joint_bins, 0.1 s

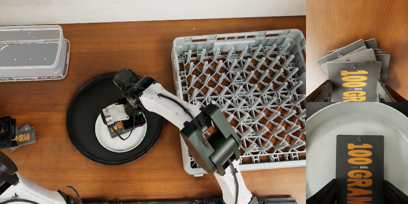R joints 41 125 93 -48 -25 -67, 290 105 49, -16 43 -89, 93 36 0, 48. L joints 45 111 73 -51 0 -58, 252 491 30, 1 -1 -100, 98 19 1, 48. Camera 23 -7 900, 37 1 -93, -3 -100 -2

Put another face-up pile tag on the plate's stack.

128 129 128 128 128 128 121 128 128 128 128 128 128 121
